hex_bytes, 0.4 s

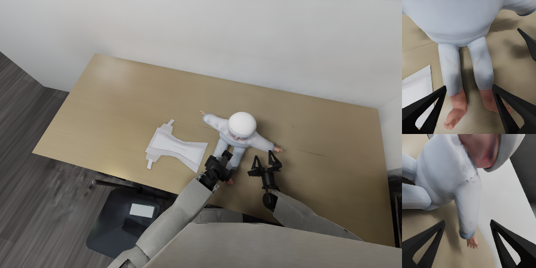R 305 841 254, -7 1 100, 49 -87 4, 89. L 110 886 221, 39 76 52, 81 0 -59, 90. Base. Head 0 66. Camera 976, 0 92 40, 100 0 0

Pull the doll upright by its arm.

94493B54C83A80C8320008BC74B4EC81281A7FE020800800800800800
